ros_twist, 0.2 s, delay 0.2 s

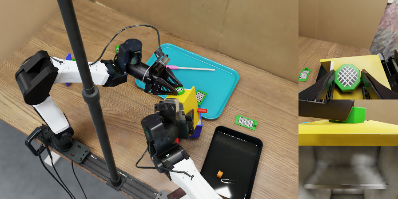R 236 -108 234, 96 6 -27, 16 -92 37, 70. L 269 -68 299, 1 -100 -5, -97 -2 22, 34. Camera -259 -285 1067, 48 29 -83, 51 -86 -1

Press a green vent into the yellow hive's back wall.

right_twist: {linear: {x: -0.003, y: 0.005, z: 0.000}, angular: {x: -0.01, y: -0.01, z: 0.00}}
right_gripper: {position: 0.029}
left_twist: {linear: {x: -0.003, y: -0.002, z: -0.003}, angular: {x: 0.00, y: 0.00, z: 0.00}}
left_gripper: {position: 0.054}
